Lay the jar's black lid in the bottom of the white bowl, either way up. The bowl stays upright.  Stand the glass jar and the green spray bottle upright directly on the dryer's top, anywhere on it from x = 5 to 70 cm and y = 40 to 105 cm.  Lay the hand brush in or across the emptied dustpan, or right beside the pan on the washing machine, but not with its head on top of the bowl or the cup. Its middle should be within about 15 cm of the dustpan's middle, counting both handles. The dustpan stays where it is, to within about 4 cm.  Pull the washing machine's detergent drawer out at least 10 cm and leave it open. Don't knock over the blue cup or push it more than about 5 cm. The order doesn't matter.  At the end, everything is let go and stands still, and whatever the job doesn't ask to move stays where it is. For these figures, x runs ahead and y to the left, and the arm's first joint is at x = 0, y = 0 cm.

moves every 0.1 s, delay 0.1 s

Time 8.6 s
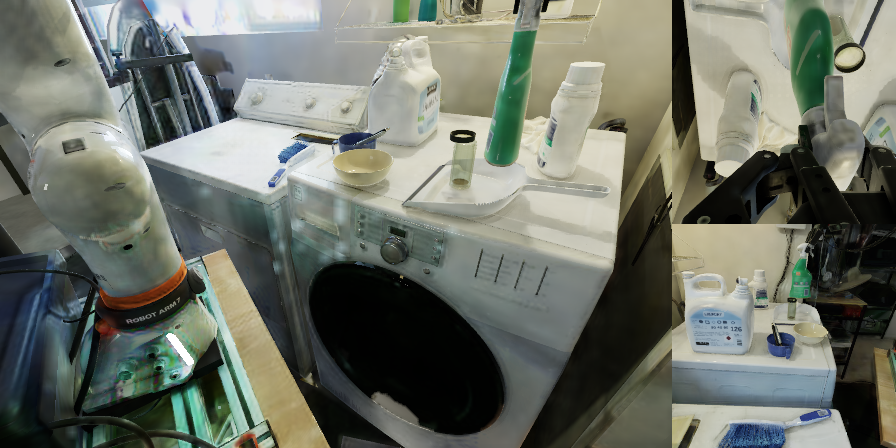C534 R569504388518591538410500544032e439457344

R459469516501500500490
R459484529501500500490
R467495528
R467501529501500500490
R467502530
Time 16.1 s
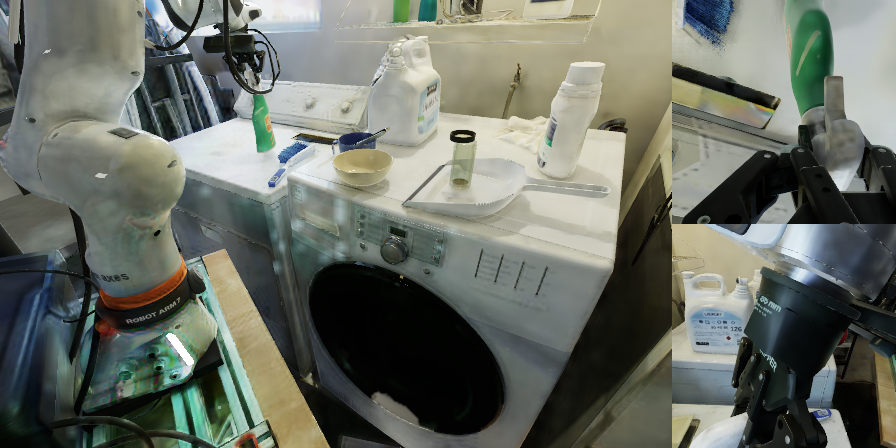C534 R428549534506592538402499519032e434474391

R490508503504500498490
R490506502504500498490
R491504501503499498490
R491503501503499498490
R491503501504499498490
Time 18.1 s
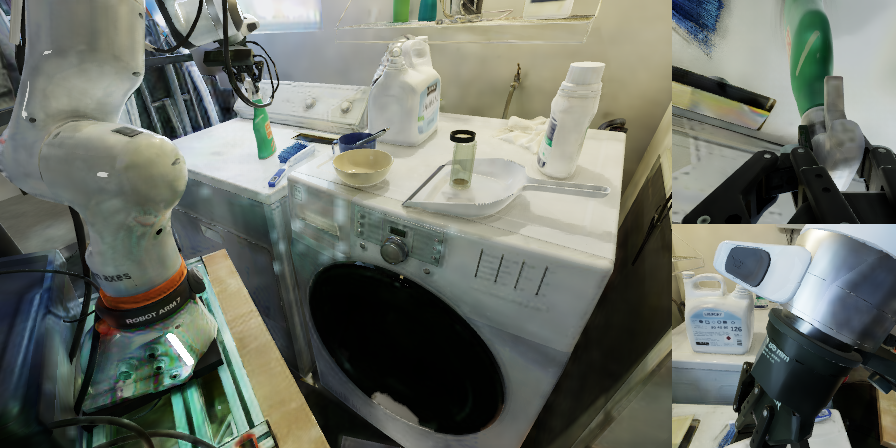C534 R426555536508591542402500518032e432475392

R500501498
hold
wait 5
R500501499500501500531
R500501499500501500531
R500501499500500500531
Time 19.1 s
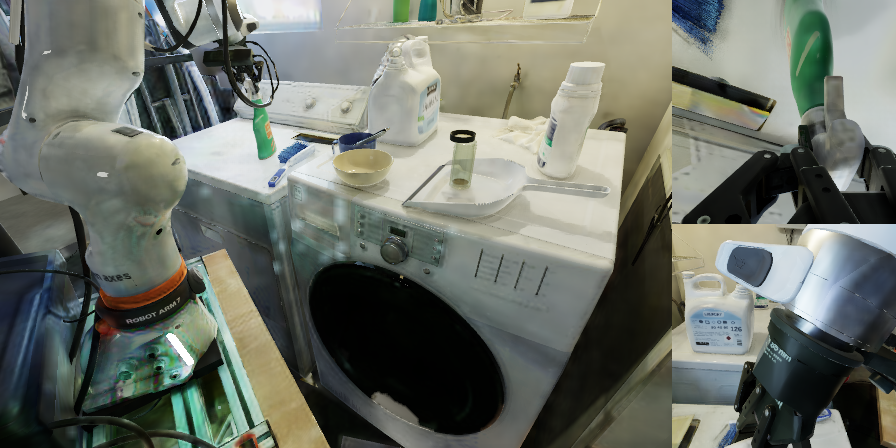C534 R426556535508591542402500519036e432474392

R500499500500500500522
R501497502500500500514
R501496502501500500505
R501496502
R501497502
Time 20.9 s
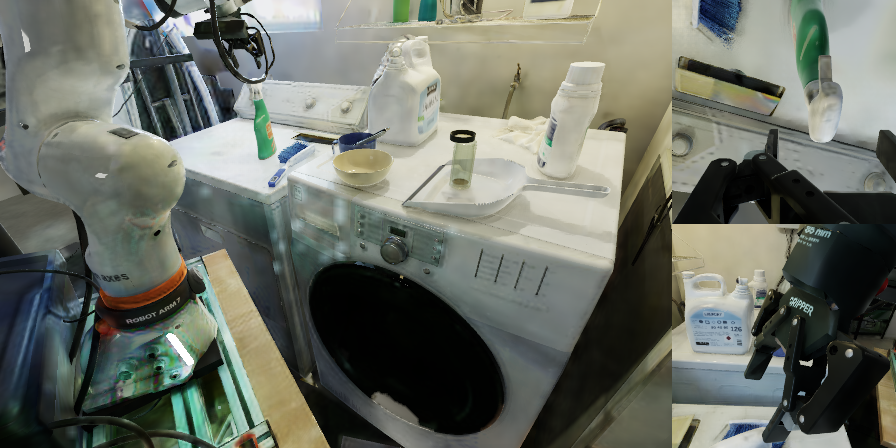C534 R429537527508590542403498523073e430466381

R522502464496500500500
R524504464496500501500
R529503461496501501500
R523502468497500500500
R525500466497501500500
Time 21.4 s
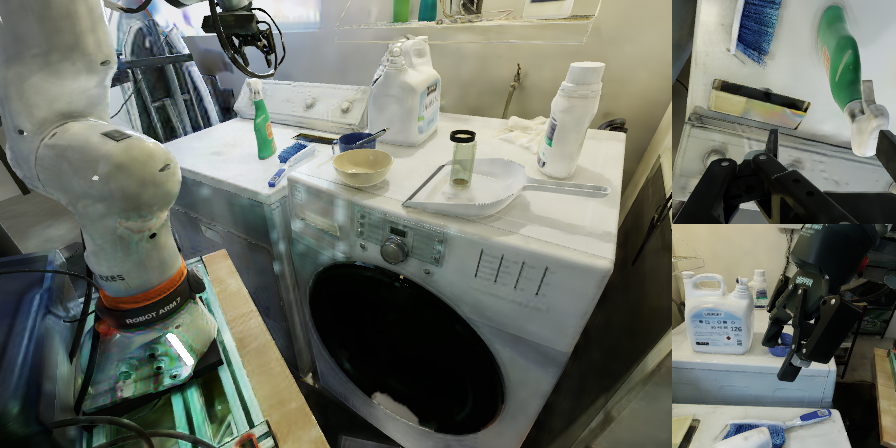C534 R440536516509592539404497528073e429462372

R526500465496501500500
R530500461496501500500
R524500468497501500500
R525501467497501500500
R526501465497501501500
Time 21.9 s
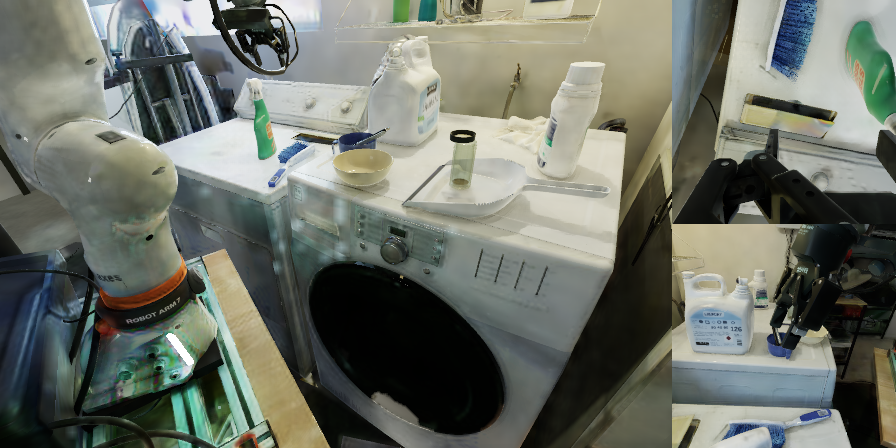C534 R451535506510593536406497533073e427459365

R530501462496501501500
R524501468497500501500
R524500467497500501500
R525501466497501501500
R529501463496501501500
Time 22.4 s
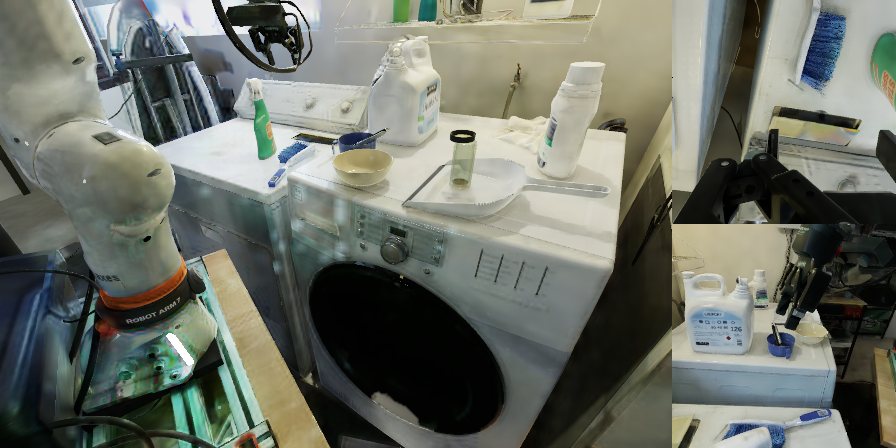C534 R462535496510594533407497537073e425458360

R523501469497501500500
R524501469497501501500
R524501468497501501500
R529502465496501501500
R523502471497500501500
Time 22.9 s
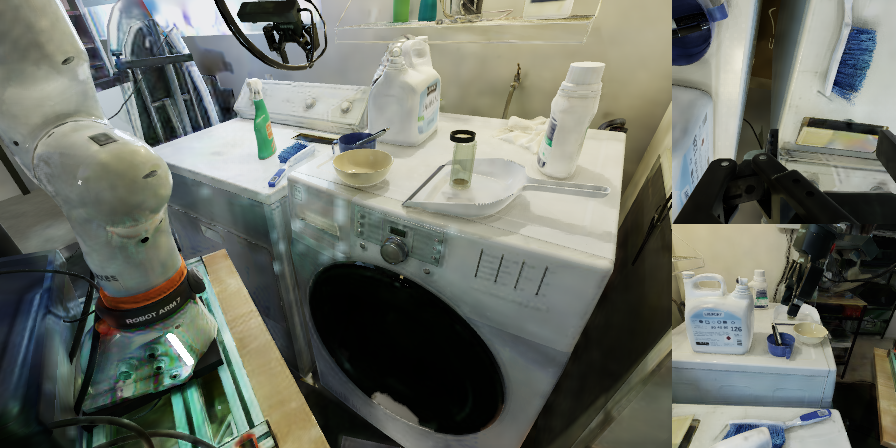C534 R474534486511595530410497542073e424457355

R523502470497500501500
R524502469497500502500
R528503466497501502500
R522502472
R523503472497501501500
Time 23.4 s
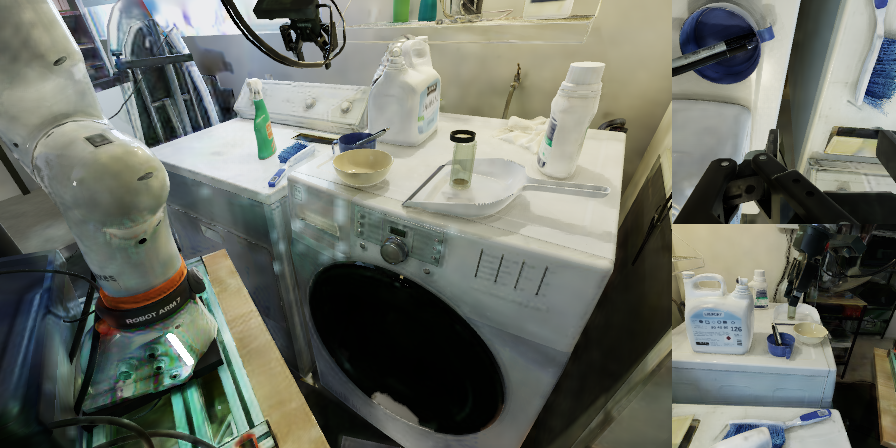C534 R486534475511596526412497547073e424456352

R524503470497501502500
R528504467497501502500
R522503473
R523504472498500501500
R524504471497501502500
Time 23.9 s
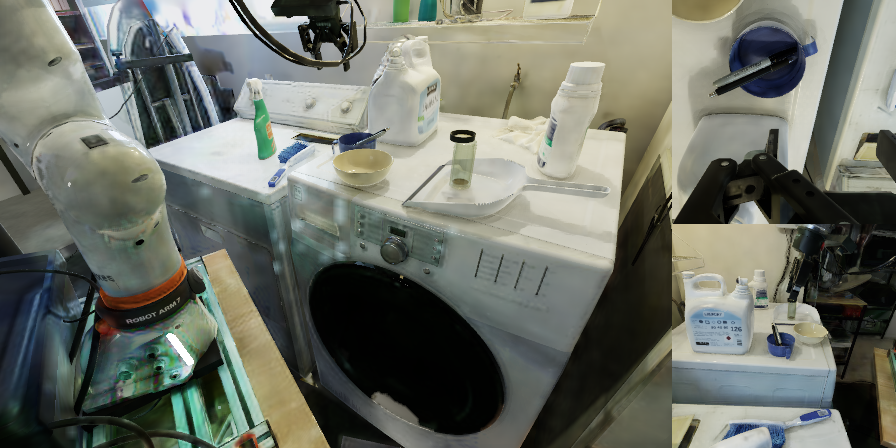C534 R497535466511597523414497551073e424456351

R528505468497501502500
R522504474
R523504474498500502500
R524505473497501502500
R529505470497501502500
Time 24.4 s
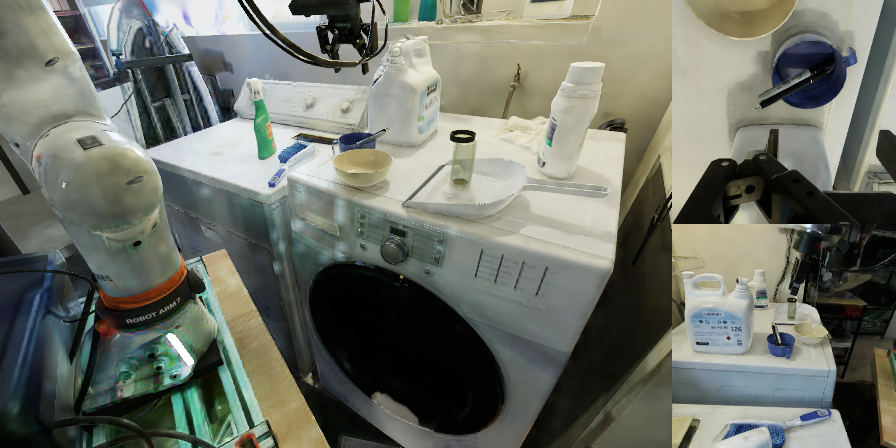C534 R508536456511597520417497556073e425456350

R523505476
R526505476498500502500
R527506476497501502500
R532508473497501502500
R527507480497500502500
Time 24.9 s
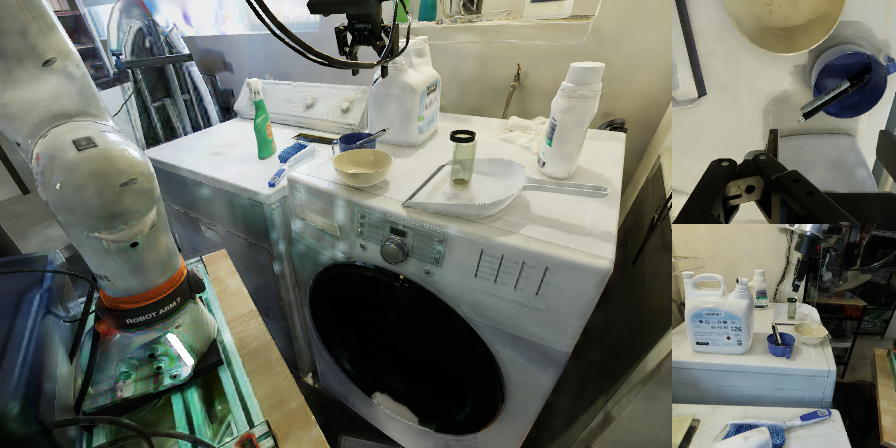C534 R518537445510598518420498560073e427456349

R529507480497500502500
R532507479497500502500
R537507476496501502500
R531506481497500502500
R532507481496500502500
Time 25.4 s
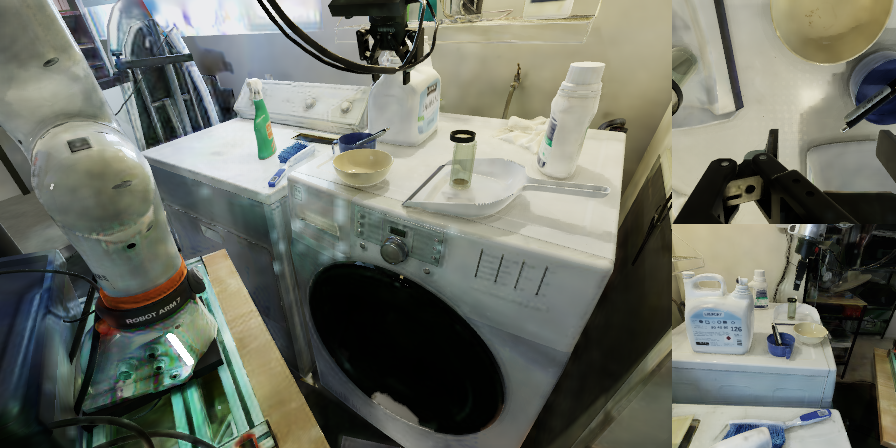C534 R528539435509598515423497564073e430456349

R534508479496500502500
R538508476496501502500
R533507480496500501500
R534507479496500501500
R535508478496500502500
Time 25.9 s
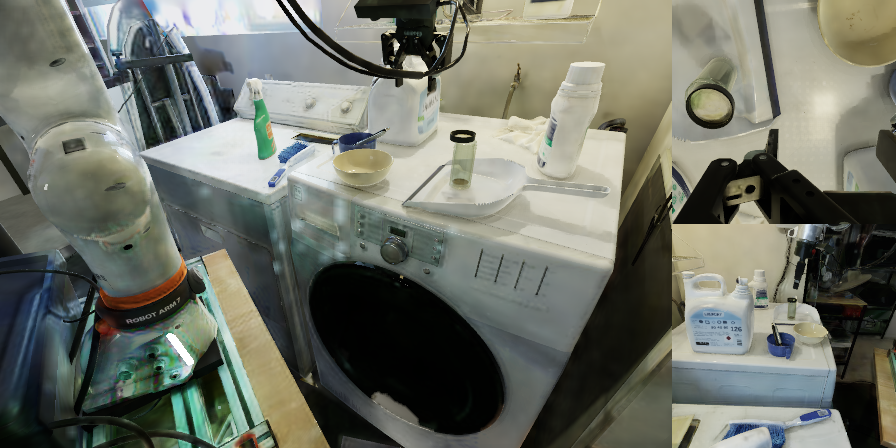C534 R539541426508599513427497568073e435457351

R538508475495500502500
R534507479496500501500
R532507481496499501500
R528507484496499501500
R525506486496499501500
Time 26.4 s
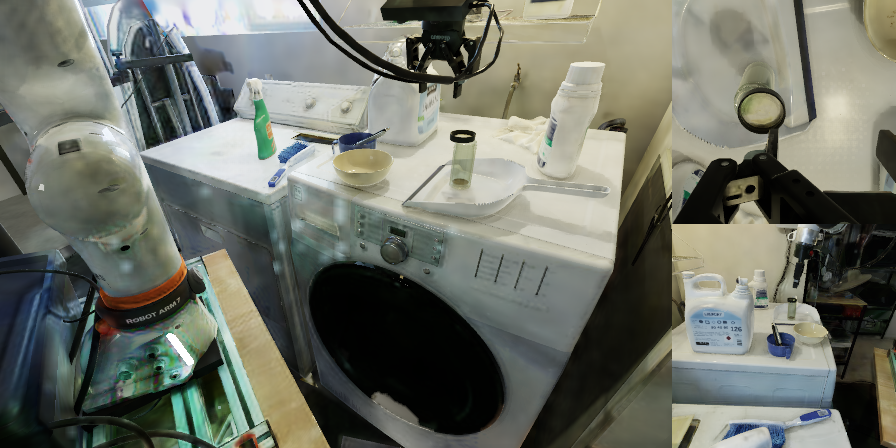C534 R549543417508599511430498571073e440458353

R523505488496499501500
R520505489496498501500
R517504491496498501500
R516504492496497501500
R515504493497497501500
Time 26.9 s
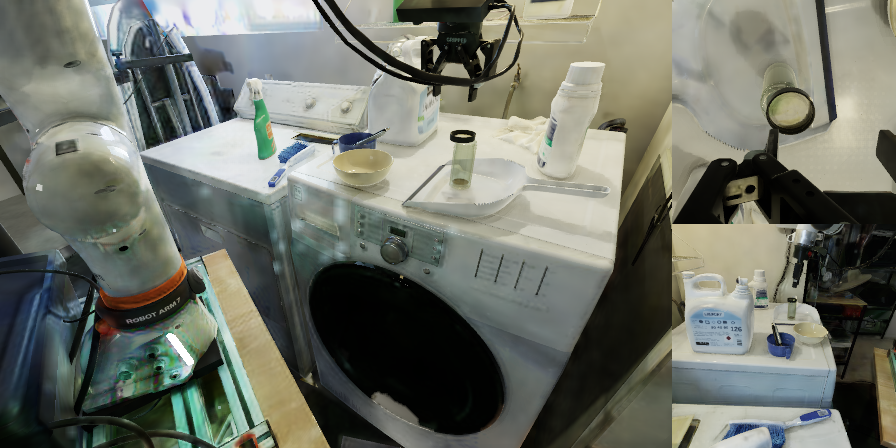C534 R555544413507599509432498573073e443460354

R515504492497497501500
R515504492497498501500
R513504493497498501500
R511503496497497500500
R508503498497497500500
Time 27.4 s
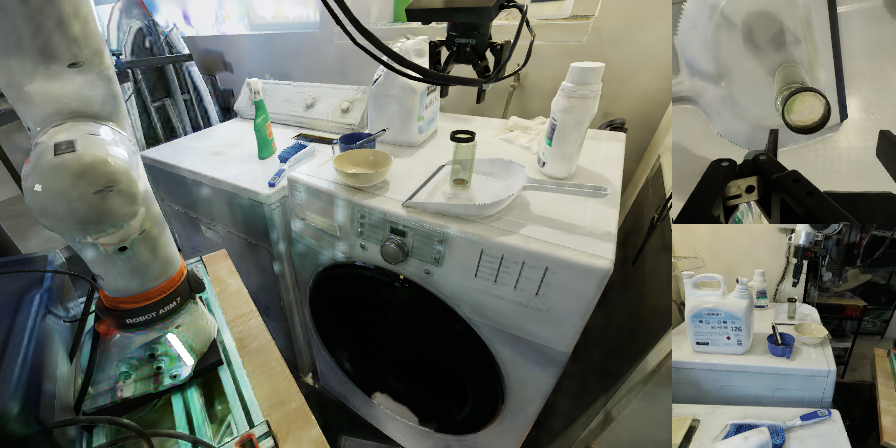C534 R558544411506599508433498574073e445460354

R507503498497496500500
R507503498497496500500
R507503498497497500500
R506503499498497500500
R504502499
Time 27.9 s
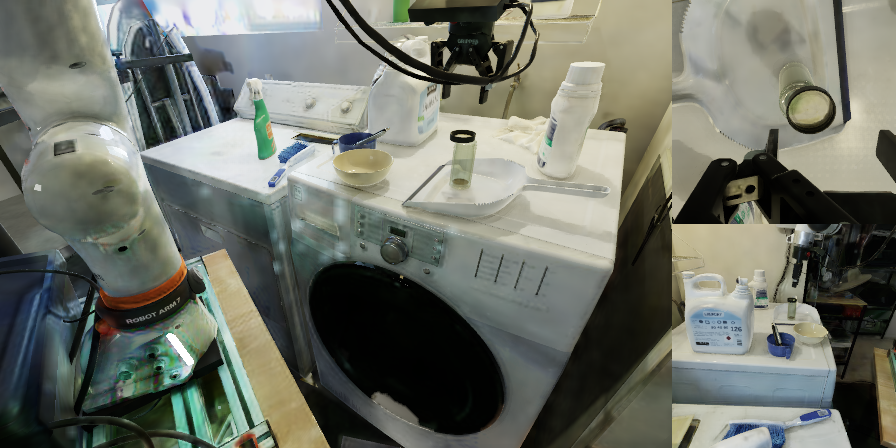C534 R559545410506600507431499573073e446461355

R502501500
hold
hold
hold
hold
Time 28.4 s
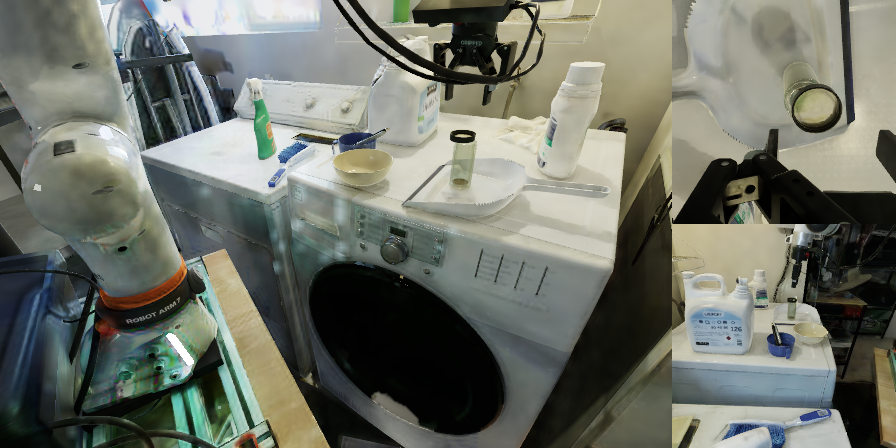C534 R560545410506600506430500571073e448461356

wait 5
R500509499
R500519500
R500529500
R502534501
R503528502
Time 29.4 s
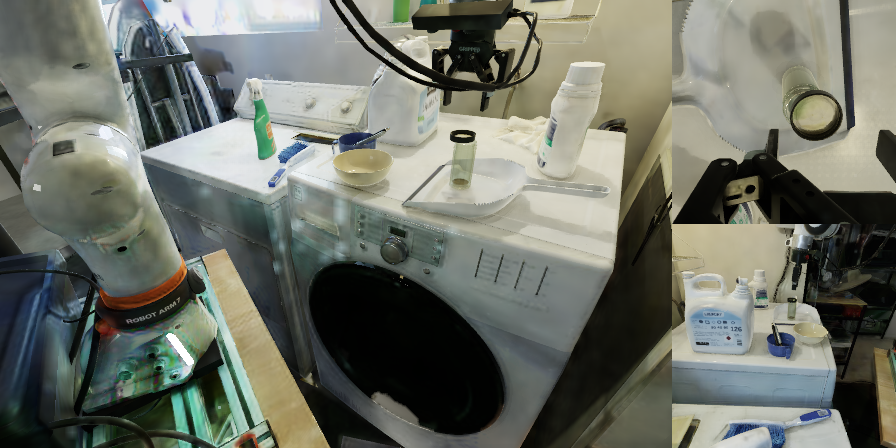C534 R559549410505600506430499572073e448462356

R504525503
R504520503
R503518503
R503517502
R502513502
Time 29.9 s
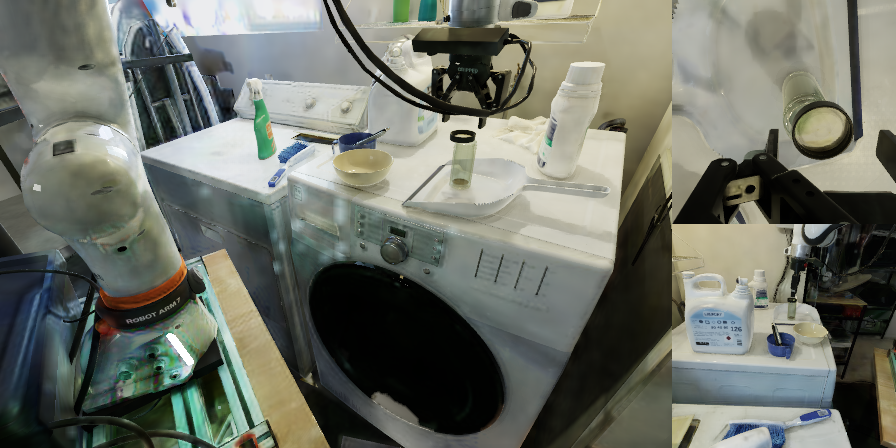C534 R560557410505600505430500572073e450463357

R502512502
R502512502
R503513503
R503514503
R502511503
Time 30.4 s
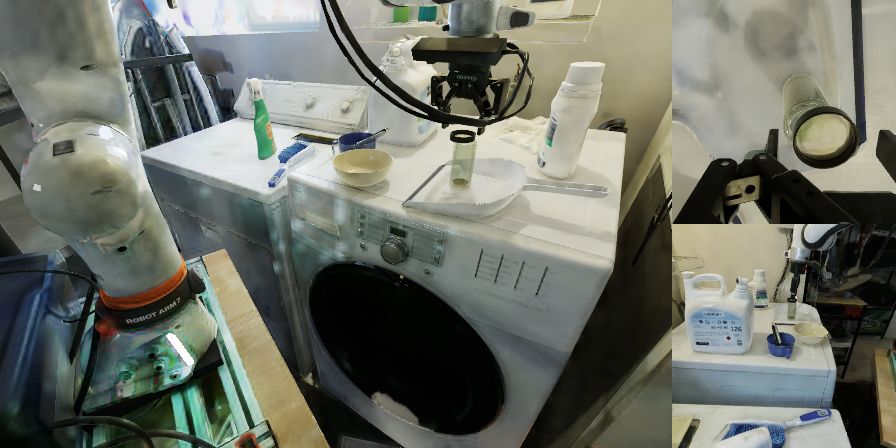C534 R560560410505600505430500572073e451463358

R502509502
R502506502
R502505502
R502504502
R502504502
